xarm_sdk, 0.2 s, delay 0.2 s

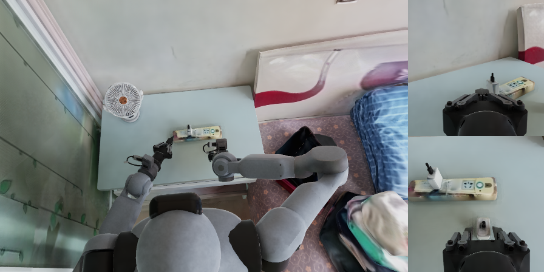R 459 -131 32, 53 1 -85, 1 -100 -1, 42. L 528 63 96, 82 -47 -32, -50 -87 0, 0. Camera -45 -48 1268, 43 -2 -90, -9 -100 -2
right.set_servo_cartesian([458.5, -130.9, 31.9, -179.5, -32.2, 0.5])
right.set_gripper_position(394)
left.set_servo_cartesian([528.0, 62.7, 95.7, -179.3, -71.2, -30.6])
left.set_gripper_position(0)

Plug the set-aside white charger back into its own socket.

right.set_servo_cartesian([459.0, -131.0, 29.3, -179.7, -32.2, 0.5])
right.set_gripper_position(353)
left.set_servo_cartesian([527.8, 62.5, 95.9, -179.2, -71.2, -30.6])
